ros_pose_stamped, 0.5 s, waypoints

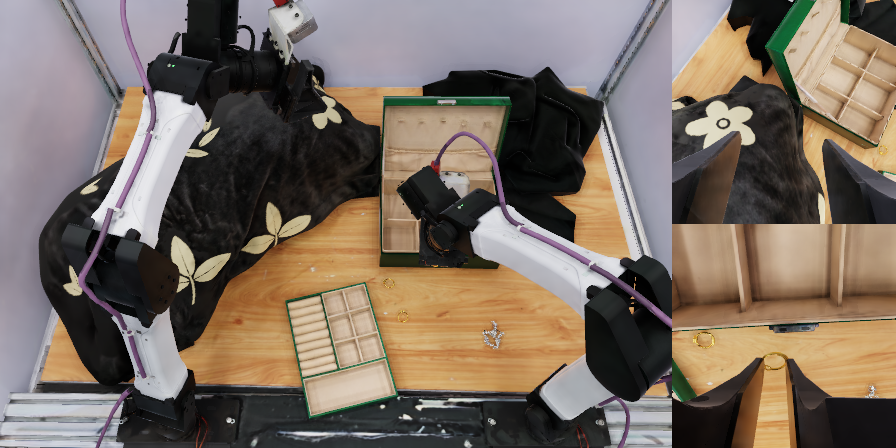R 268 -138 87, 41 -5 -91, -8 -100 2, 19. L 445 73 329, 40 -81 -42, -89 -45 1, 61. Camera -147 11 952, 49 3 -87, 1 -100 -3
right_pose: {position: {x: 0.2681, y: -0.1382, z: 0.0873}, orientation: {x: 0.976, y: -0.036, z: 0.213, w: 0.017}}
right_gripper: {position: 0.0191}
left_pose: {position: {x: 0.4447, y: 0.0732, z: 0.3293}, orientation: {x: 0.718, y: -0.439, z: 0.456, w: 0.288}}
left_gripper: {position: 0.0606}

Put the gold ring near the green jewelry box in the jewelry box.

right_pose: {position: {x: 0.3892, y: -0.1580, z: 0.1080}, orientation: {x: 0.940, y: -0.006, z: 0.342, w: 0.006}}
right_gripper: {position: 0.0147}
left_pose: {position: {x: 0.4448, y: 0.0732, z: 0.3294}, orientation: {x: 0.719, y: -0.438, z: 0.456, w: 0.289}}
left_gripper: {position: 0.0605}
